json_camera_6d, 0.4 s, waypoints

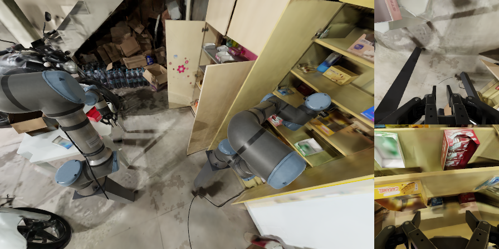R 776 -103 739, 70 -1 71, -41 -83 39, 88. L -602 5 998, 19 81 55, 72 -50 49, 24. Camera 1078, 11 -60 -79
{"right": {"position": [0.776, -0.103, 0.739], "rotation": [-0.587, 0.559, 0.585, -0.406, -0.829, 0.385], "gripper": 0.088}, "left": {"position": [-0.602, 0.005, 0.998], "rotation": [-0.670, -0.305, 0.677, 0.719, -0.495, 0.488], "gripper": 0.024}}

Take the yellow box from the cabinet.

{"right": {"position": [0.813, -0.057, 0.752], "rotation": [-0.537, 0.651, 0.536, -0.391, -0.756, 0.525], "gripper": 0.088}, "left": {"position": [-0.603, 0.005, 0.998], "rotation": [-0.668, -0.306, 0.679, 0.720, -0.496, 0.485], "gripper": 0.024}}
